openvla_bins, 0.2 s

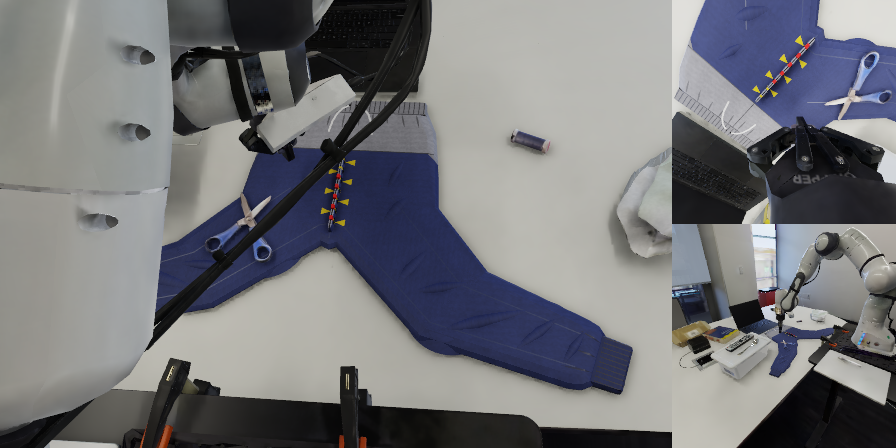R -75 -112 1007, 11 50 86, -80 56 -22, 1. Camera 850, -13 -52 -85

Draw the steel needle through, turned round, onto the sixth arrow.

141 130 130 119 92 68 0
